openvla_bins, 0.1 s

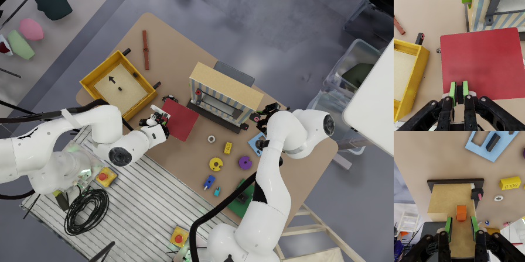R 262 -59 1124, -46 -12 88, -46 88 -12, 32. L -152 -33 1110, 25 -33 91, 89 45 -8, 10. Camera 1267, 0 -14 -99

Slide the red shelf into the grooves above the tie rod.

128 128 128 128 128 128 102 137 133 129 128 128 128 0
